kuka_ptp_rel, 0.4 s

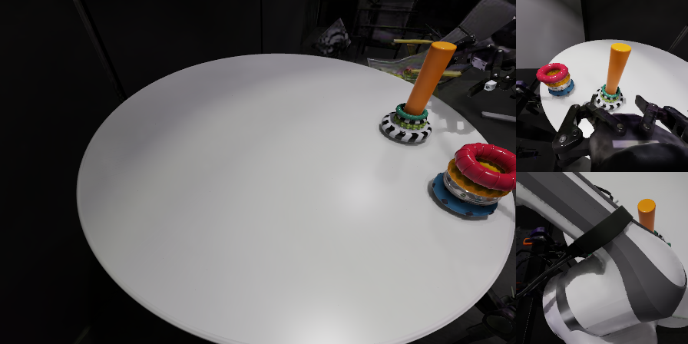R joints -13 34 -16 -107 62 96 34, 566 -57 111, 10 86 -51, 99 -10 3, 88. Camera 282 515 359, 63 -28 -72, -42 -91 -1

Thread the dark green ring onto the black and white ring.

PTP_REL {A1 -0.51, A2 0.22, A3 -0.01, A4 1.19, A5 -0.35, A6 -0.65, A7 0.47}
GRIP(87.9)
